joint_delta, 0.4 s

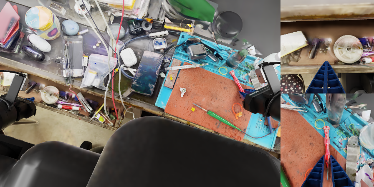R joints -9 -58 13 -107 112 -63 71, 361 -255 49, 29 38 -88, 67 -74 -10, 13. L joints 38 20 22 -108 -128 -52 -53, 135 435 -62, 44 0 -90, -1 -100 -1, 0. Camera 130 21 834, 16 5 -99, 30 -95 0

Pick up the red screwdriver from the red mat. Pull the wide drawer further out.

R524484450476434491532487 L560527491500568529529500
